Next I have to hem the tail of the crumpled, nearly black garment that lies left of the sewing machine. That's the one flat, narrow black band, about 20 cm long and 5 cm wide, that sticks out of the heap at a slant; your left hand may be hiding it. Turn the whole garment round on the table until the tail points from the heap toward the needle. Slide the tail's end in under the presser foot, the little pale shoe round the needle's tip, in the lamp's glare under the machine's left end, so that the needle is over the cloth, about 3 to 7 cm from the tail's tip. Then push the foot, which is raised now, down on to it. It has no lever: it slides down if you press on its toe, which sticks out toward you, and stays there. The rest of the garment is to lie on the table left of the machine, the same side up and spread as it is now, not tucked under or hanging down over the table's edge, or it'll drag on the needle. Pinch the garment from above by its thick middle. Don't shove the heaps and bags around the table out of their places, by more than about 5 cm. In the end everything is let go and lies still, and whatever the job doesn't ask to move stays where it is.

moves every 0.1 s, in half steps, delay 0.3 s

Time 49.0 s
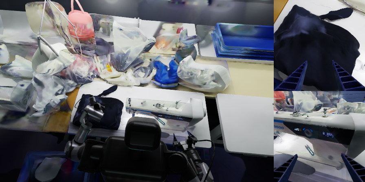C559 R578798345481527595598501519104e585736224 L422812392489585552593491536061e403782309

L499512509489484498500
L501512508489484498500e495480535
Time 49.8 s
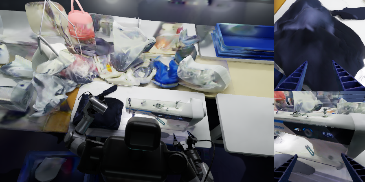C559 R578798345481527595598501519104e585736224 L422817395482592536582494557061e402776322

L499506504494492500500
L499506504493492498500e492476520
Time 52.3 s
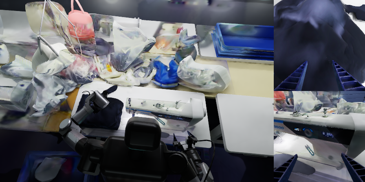C559 R578798345481527595598501519104e585736224 L421825397479596520568499573061e396759334

L500500500
hold
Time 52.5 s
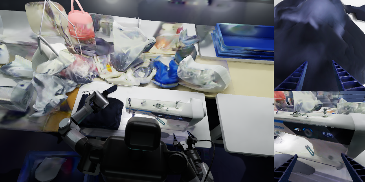C559 R578798345481527595598501519104e585736224 L421825398479596520569500573061e395758334

hold
L500512500
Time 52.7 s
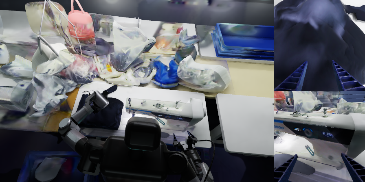C559 R578798345481527595598501519104e585736224 L421825398479596520569499573061e395758334

L500520500
L501524497
L502518493498500501460
L503514490497500499460e496494499
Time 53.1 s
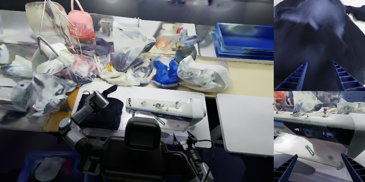C559 R578798345481527595598501519104e585736224 L421826398479596521568499573061e395758334

L507512489497500499460e496494499
L502512489496502499470
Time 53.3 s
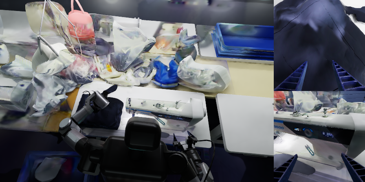C559 R578798345481527595598501519104e585736224 L421827399478595521568499573054e395758334

L502512489496502499483
L503508490497500499491
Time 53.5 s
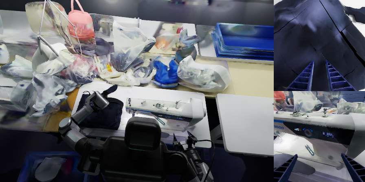C559 R578798345481527595598501519104e585736224 L421827399479595522568498573024e395758334

L503508490498500501491
L502508493498500501491
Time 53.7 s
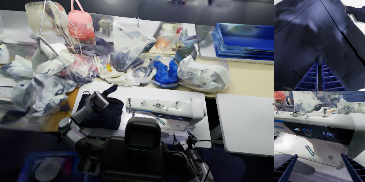C559 R578798345481527595598501519104e585736224 L421827399479595521569499573010e395757335

L502472493
L502436493
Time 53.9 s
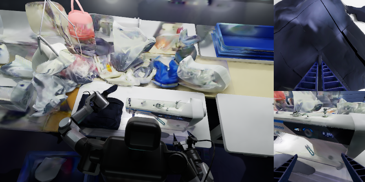C559 R578798345481527595598501519104e585736224 L421827399479595521568499573010e395757335

L503448501
L503482503
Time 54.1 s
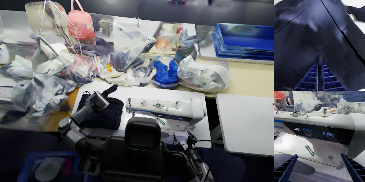C559 R578798345481527595598501519104e585736224 L421827398479595521568499573010e395757335

Le496492501
Le496492501
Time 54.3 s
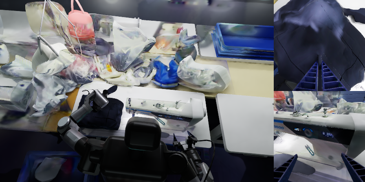C559 R578798345481527595598501519104e585736224 L421821397479596520568500573010e394755335

L501496502
L501496502
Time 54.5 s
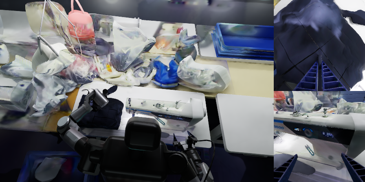C559 R578798345481527595598501519104e585736224 L421820398479596520568500573010e394754336

hold
hold
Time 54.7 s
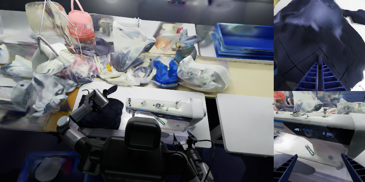C559 R578798345481527595598501519104e585736224 L421820397479596520568500573010e393753336

hold
L500500506500510500491
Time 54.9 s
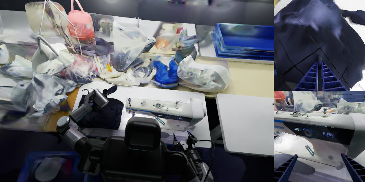C559 R578798345481527595598501519104e585736224 L421820398479596520568500573010e393753336

L501500510500518500491
L499500515500526500491
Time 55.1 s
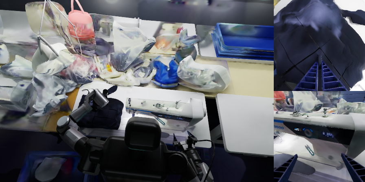C559 R578798345481527595598501519104e585736224 L421820398479596520568500573010e393753336

L499500517500534500491e487478498
L498500520500534500491e487476498
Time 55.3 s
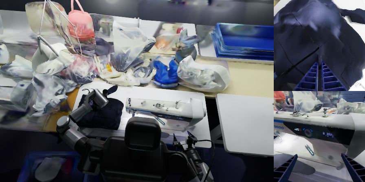C559 R578798345481527595598501519104e585736224 L421820398480596521572500569010e393753336

L496500520500534500491
L494500521499534498491
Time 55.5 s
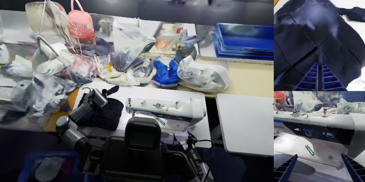C559 R578798345481527595598501519104e585736224 L422820400482596523580500561010e392751335

L493500522500532500491
L494500515500518500491
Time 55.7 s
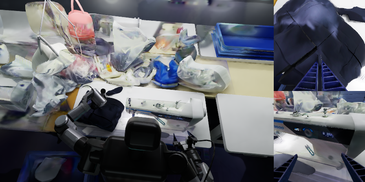C559 R578798345481527595598501519104e585736224 L422820401485596525585500552010e391749335

L496500512500520500491
L494500515500528500491
